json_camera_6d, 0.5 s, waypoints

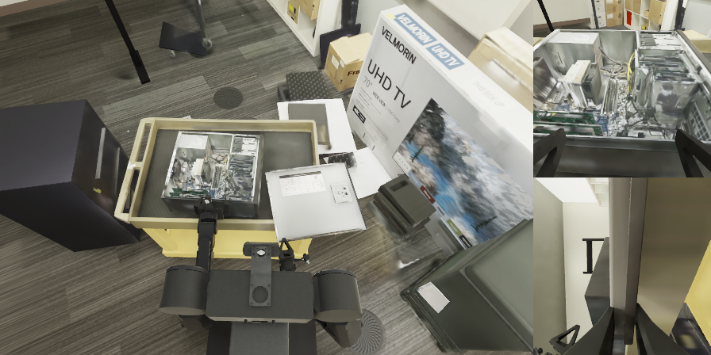R 80 294 1387, -11 -87 49, 2 49 87, 18. L -233 97 1332, 2 -65 76, 100 2 -1, 99. Camera 1425, 0 -49 -87
{"right": {"position": [0.080, 0.294, 1.387], "rotation": [0.994, -0.103, 0.040, 0.016, 0.490, 0.871], "gripper": 0.018}, "left": {"position": [-0.233, 0.097, 1.332], "rotation": [0.011, -0.762, -0.647, 1.000, 0.020, -0.006], "gripper": 0.099}}

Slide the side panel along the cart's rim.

{"right": {"position": [0.080, 0.305, 1.379], "rotation": [0.992, -0.109, 0.065, -0.002, 0.498, 0.867], "gripper": 0.046}, "left": {"position": [-0.233, 0.097, 1.332], "rotation": [0.011, -0.762, -0.648, 1.000, 0.020, -0.006], "gripper": 0.099}}
